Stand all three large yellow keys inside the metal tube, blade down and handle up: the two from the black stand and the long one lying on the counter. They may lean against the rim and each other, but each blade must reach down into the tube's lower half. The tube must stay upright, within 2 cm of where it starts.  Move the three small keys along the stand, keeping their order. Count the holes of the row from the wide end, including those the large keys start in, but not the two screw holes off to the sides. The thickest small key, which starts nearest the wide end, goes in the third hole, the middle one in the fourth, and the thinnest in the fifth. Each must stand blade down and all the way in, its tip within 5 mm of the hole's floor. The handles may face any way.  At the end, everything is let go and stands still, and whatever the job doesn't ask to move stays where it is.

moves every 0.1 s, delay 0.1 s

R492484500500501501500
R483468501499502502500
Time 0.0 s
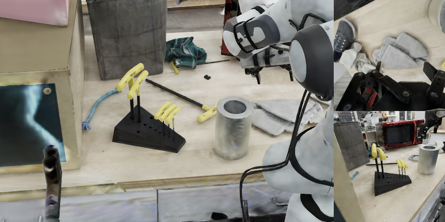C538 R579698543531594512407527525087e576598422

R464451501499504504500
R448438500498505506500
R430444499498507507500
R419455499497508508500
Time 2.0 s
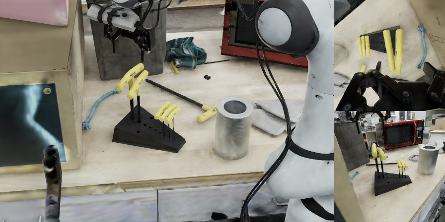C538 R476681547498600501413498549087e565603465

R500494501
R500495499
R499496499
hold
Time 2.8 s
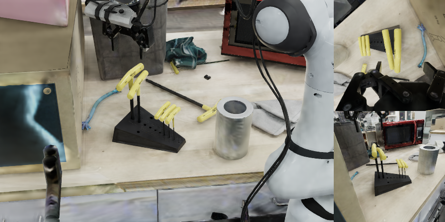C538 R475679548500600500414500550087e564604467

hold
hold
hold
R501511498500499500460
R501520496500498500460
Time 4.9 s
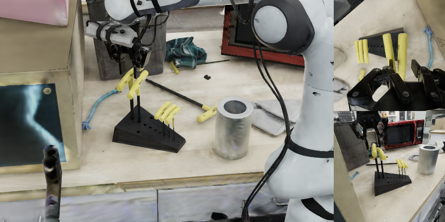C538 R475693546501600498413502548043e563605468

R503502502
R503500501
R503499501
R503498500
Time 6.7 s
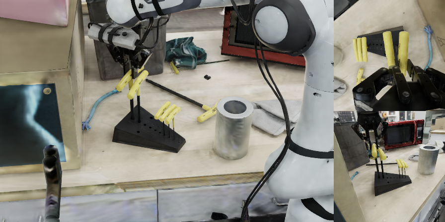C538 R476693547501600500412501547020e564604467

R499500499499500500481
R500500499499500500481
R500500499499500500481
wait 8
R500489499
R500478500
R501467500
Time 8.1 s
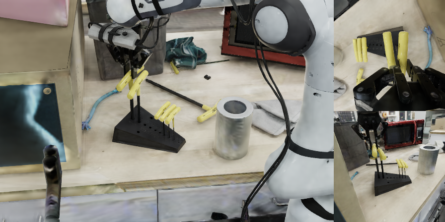C538 R476693546500600500412500547019e564604467

R501458501
R498442503501502500490
R495430504502503500490
R491417506502506500490
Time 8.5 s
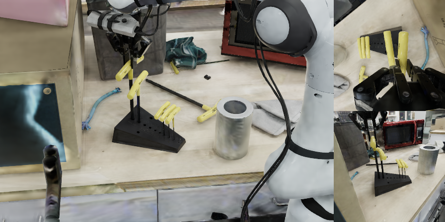C538 R476683547500600499412500547019e564604466

R487409507502508500490
R498408504502512500490
R510412502502515500490
R537437495502516500490
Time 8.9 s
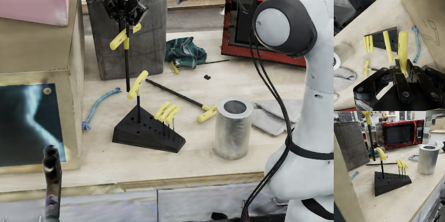C538 R475657546499600501415499552019e564603464

R559459488502517500490
R578482478502516500490
R591497471503516498490
R597507465504514497490
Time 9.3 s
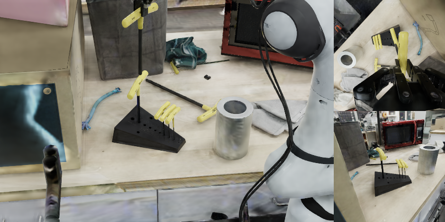C538 R488643543497600500422498563019e568600455

R598512464506513498490
R597515464507512499490
R596516465507512499490
R595516465507512500490
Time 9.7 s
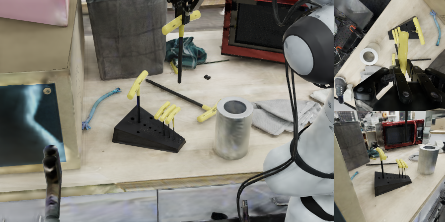C538 R514644532499600500430499571019e574597431

R592516466507512500490
R582515470507511500490
R572514474506509500490
R546511484506506500490
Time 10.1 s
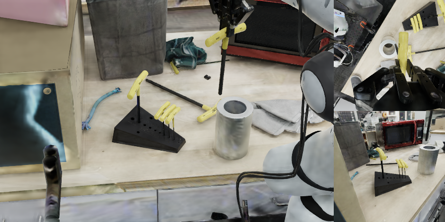C538 R540647522499600502438497578019e579601410

R526508494505504499490
R511505502504502498490
R504503507503502498490
R503502509503501498490
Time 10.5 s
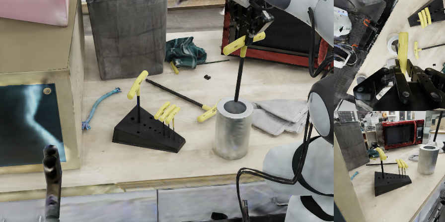C538 R549649517498600504440495580019e580605400

R503501510503501498490
R503500508502501498490
R503500505
R503499504
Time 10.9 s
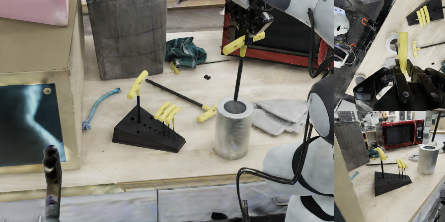C538 R549650518497600506441493580019e580605400

R502500503
R502499502
hold
hold
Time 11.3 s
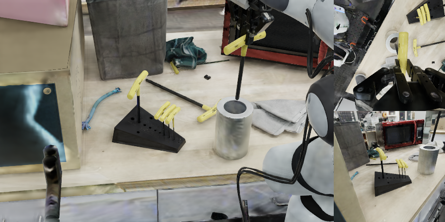C538 R549650519499600507441494580019e579605400

hold
hold
R499498500
hold
hold
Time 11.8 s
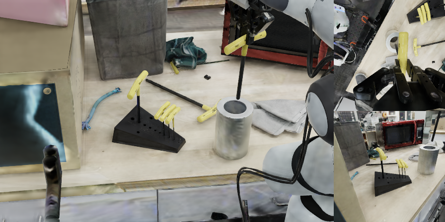C538 R549650519499600507440494580019e579605400

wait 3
R500515498
R500530497
R501537497
R500547498
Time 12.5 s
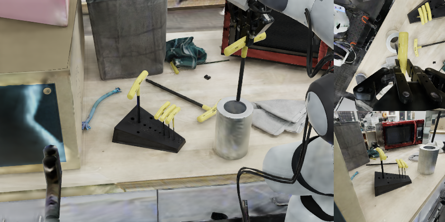C538 R550653519500600506441495580019e579605401

R499550497
R499553496
R498543495
R498544494502501502490
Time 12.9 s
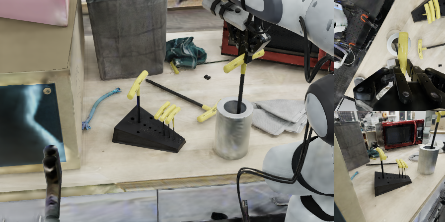C538 R550666520501600505441497580019e579605401

R497545493503501503490
R496548493503501503490
R496542492502501503490
R496538492502501503490
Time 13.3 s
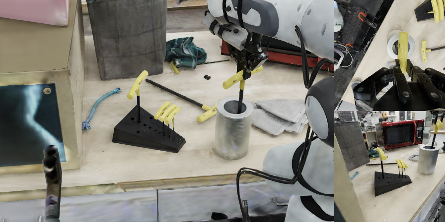C538 R550678521502600505440497580019e579605400

R496532493502501503490
R495529494502501504490
R495526494502501504490
R495522495502501504490
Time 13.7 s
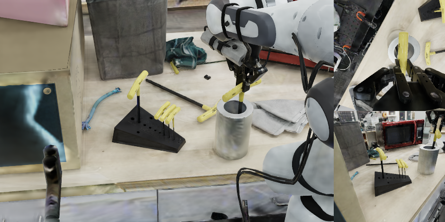C538 R551687520502600505440497580019e579605400

R495519495502501503490
R495517496501501503490
R495516496501501503490
R495515496501501503490
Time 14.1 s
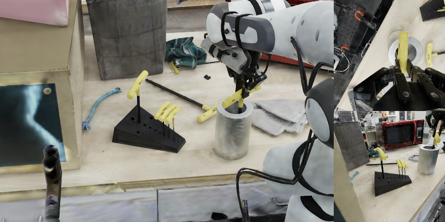C538 R551691520502600506440496580019e579605400

R495516496501501503490
R495514496501501503490
R494511496501501503490
R494508497501501504490
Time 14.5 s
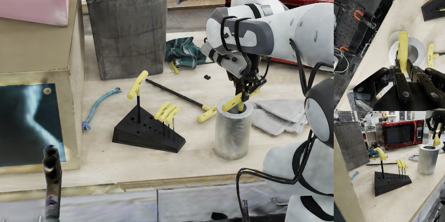C538 R551694520502600506440496580019e579605400

R494507497501501504490
R495506497501501504490
R495506496501501503490
R496505496
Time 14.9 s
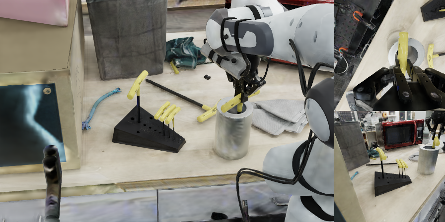C538 R550695520501600507441495580019e579605400

R498503497
R500500498
R501498499
R501498499
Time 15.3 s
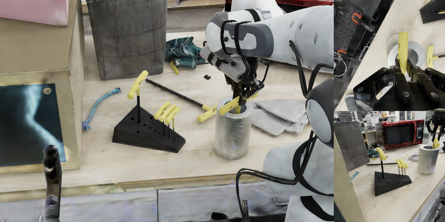C538 R549696519500600507441494581019e579605400

R501498499
hold
hold
hold
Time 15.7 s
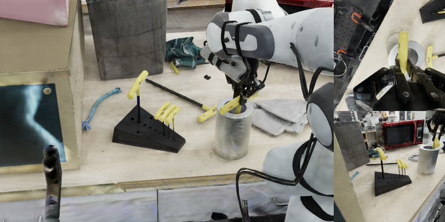C538 R549696519500600508441494581019e579606399

hold
hold
R500500500499500500517
R500500500499500500517
R500500500499500500517
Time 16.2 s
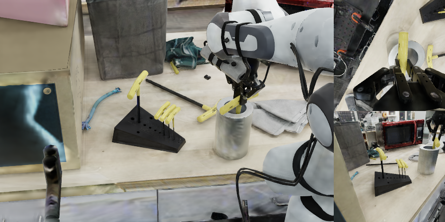C538 R549696519500600508441493581023e579606399

R500500500499500500510
hold
hold
hold
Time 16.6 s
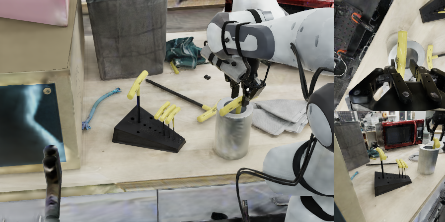C538 R550696519500600508441493581036e579606399

hold
hold
hold
hold
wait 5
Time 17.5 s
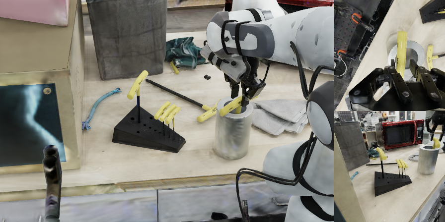C538 R549696519499600507441494581036e579606399

hold
hold
R501485499
R501469498
R493455501500497500507
